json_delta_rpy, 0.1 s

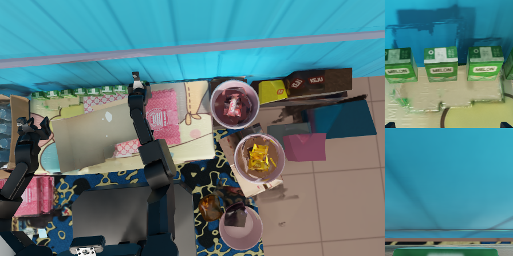R 687 -106 84, 66 -1 -75, 0 -100 1, 48. L 534 324 201, 82 0 -57, -1 -100 -1, 59. Camera 342 -328 1377, 9 0 -100, -8 -100 -1

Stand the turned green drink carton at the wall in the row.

{"right": {"position": {"x": 0.3, "y": -0.9, "z": -2.3}, "rotation": {"roll": -0.4, "pitch": 0.0, "yaw": 0.0}, "grip": 0.41}, "left": {"grip": 0.60}}
